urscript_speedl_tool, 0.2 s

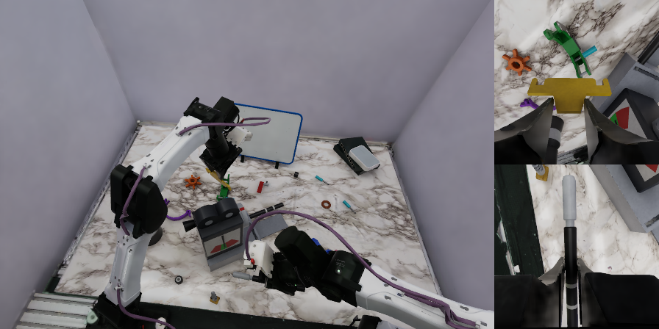R 79 702 184, -62 77 14, 19 -2 98, 15. L -71 648 497, 18 96 20, 74 0 -67, 37. Camera 810, 2 78 63, 100 -3 0

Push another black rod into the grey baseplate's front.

speedl(in_tool([0.014, 0.117, -0.067, 0.17, -0.27, -0.39]), a=5) # right
rq_move(255) # right
speedl(in_tool([0.000, 0.000, 0.000, 0.00, 0.00, 0.00]), a=5) # left
rq_move(195) # left
